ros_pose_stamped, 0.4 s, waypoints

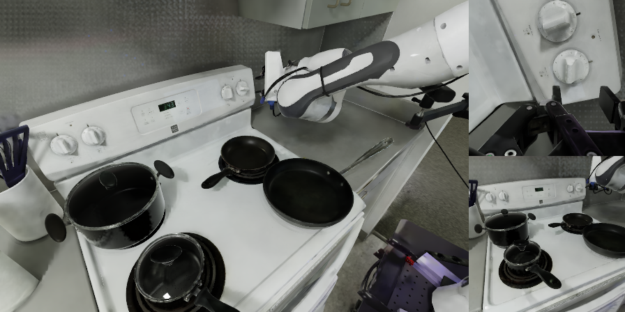R 784 -75 254, 88 -11 -46, 39 -40 83, 46. Camera 287 548 589, 54 -54 -64, -71 -71 0
pose: {position: {x: 0.7840, y: -0.0746, z: 0.2543}, orientation: {x: 0.730, y: 0.444, z: 0.406, w: 0.324}}
gripper: {position: 0.0456}

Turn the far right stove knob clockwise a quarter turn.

finished: true
